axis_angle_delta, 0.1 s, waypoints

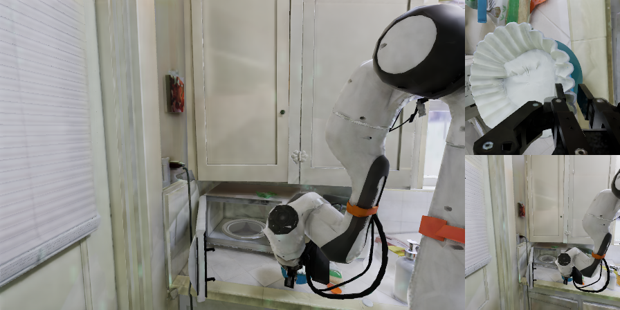R 403 -103 100, 37 -52 -77, -45 62 -64, 17. Camera -78 423 561, 85 -52 -11, -52 -85 0

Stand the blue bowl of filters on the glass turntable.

position: -0.3 -0.2 0.5; rotation: -0.03 -0.50 -0.86 0.4; gripper: 0.0
